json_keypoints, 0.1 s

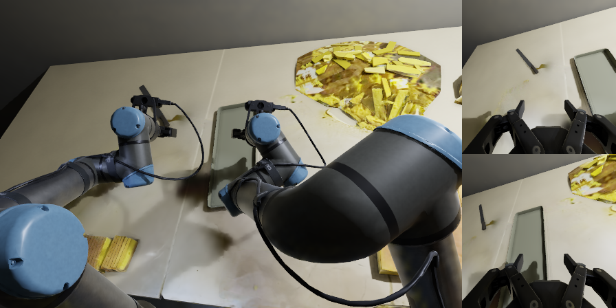R 639 28 109, 55 27 -79, 8 -96 -27, 87. L 601 338 191, 55 27 -79, 8 -96 -27, 87. Camera 0 -199 937, 54 28 -79, 16 -96 -23
{"right": {"points": [573.2, -4.8, 204.0, 634.5, 79.2, 123.7, 643.4, -23.4, 94.6]}, "left": {"points": [535.2, 305.8, 285.5, 605.4, 287.2, 176.0, 596.7, 389.8, 205.4]}}

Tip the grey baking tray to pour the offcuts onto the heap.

{"right": {"points": [574.1, -4.0, 213.0, 635.6, 80.3, 133.1, 644.7, -22.3, 103.6]}, "left": {"points": [535.2, 305.8, 285.7, 605.4, 287.0, 176.2, 596.7, 390.0, 205.7]}}
